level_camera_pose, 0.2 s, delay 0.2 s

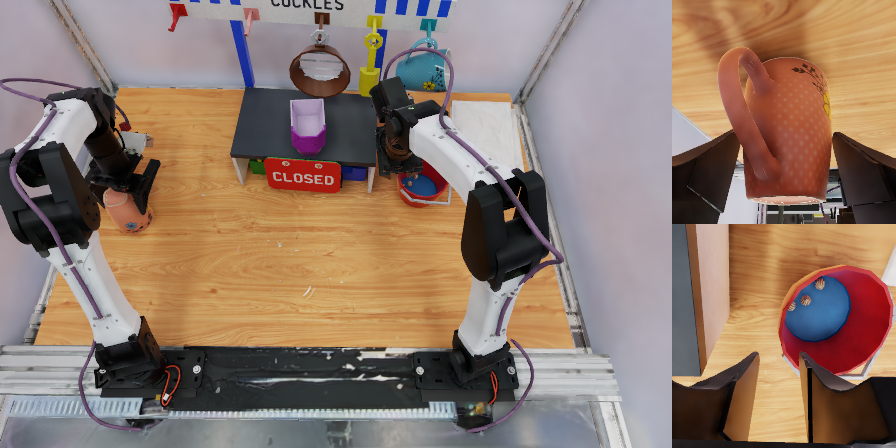R 151 751 517, 11 90 42, 99 -15 5, 35. L -456 794 453, -2 99 -11, 99 0 -17, 84. Camera 855, 1 89 46, 100 -2 0
R538688379511590542599485505035 L386699363498599489599500483084

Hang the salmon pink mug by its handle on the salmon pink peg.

R538688378513591541599484505036 L386699363498599489599500483085
